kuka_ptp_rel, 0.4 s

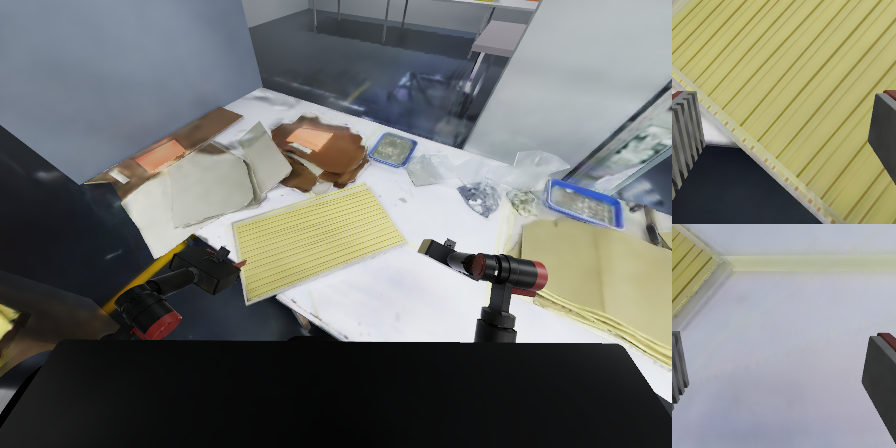R joints 100 -103 -86 -115 -18 91 19, 434 -313 167, 52 -14 -84, -46 -88 -14, 60. L joints -68 -68 126 -141 16 73 -12, 420 327 165, 65 -17 -74, -43 -89 -17, 57. Torso joints 661. Base. Camera 109 2 786, 59 0 -81, 1 -100 0

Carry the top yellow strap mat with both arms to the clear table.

R: PTP_REL {A1 4.41, A2 -3.31, A3 0.16, A4 6.35, A5 -4.47, A6 1.28, A7 4.38}
R: GRIP(53.1)
L: PTP_REL {A1 -4.53, A2 0.77, A3 3.18, A4 1.72, A5 -3.61, A6 4.66, A7 1.83}
L: GRIP(55.3)
